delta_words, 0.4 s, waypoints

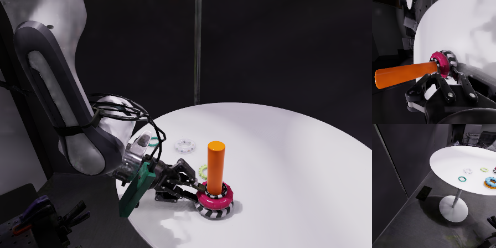R 19 435 418, 85 53 0, -53 85 -1, 37. Camera 481, -1 48 88, 100 2 0

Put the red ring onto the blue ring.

R left 2 down 2 tipaway 0 close 1
